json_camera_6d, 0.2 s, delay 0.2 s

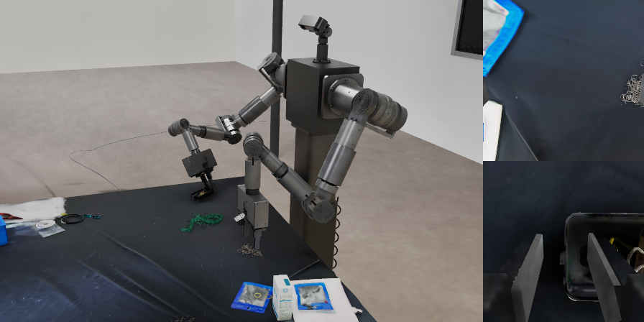R -139 112 2133, 40 92 1, -60 27 -75, 24. L 32 245 1516, -1 95 31, -35 -30 89, 80. Camera 872, 0 -94 -34
{"right": {"position": [-0.139, 0.112, 2.133], "rotation": [0.693, -0.297, -0.657, -0.600, 0.267, -0.754], "gripper": 0.024}, "left": {"position": [0.032, 0.245, 1.516], "rotation": [-0.936, 0.101, -0.337, -0.351, -0.298, 0.888], "gripper": 0.080}}

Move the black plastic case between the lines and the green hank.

{"right": {"position": [-0.139, 0.117, 2.136], "rotation": [0.692, -0.290, -0.661, -0.604, 0.269, -0.750], "gripper": 0.000}, "left": {"position": [0.031, 0.245, 1.514], "rotation": [-0.936, 0.101, -0.337, -0.352, -0.298, 0.888], "gripper": 0.080}}
